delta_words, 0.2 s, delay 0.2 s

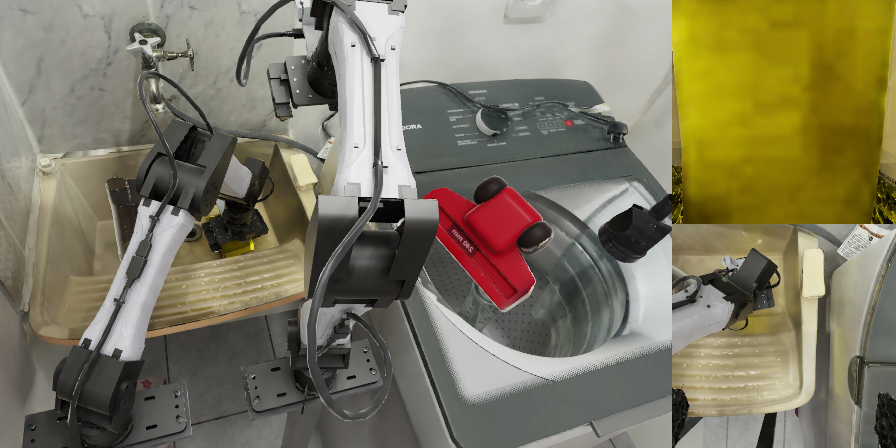R 29 419 553, -13 89 43, 95 -1 30, 94. L -110 902 666, -12 97 21, 86 -1 50, 86. Camera 1253, 11 77 63, 99 -14 0

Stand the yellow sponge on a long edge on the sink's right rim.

L left 1 down 4 near 1 cw 1 close 10
